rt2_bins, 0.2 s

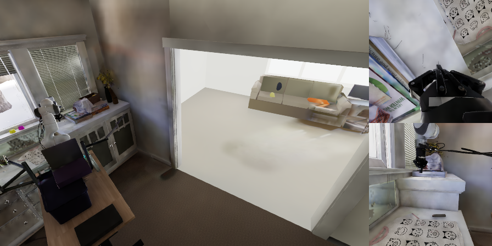R 638 -132 266, 0 -1 -100, 33 94 -1, 2. Camera -2008 -5 1477, 63 -58 -52, -68 -73 0

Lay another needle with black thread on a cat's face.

0 128 128 128 128 128 128 254
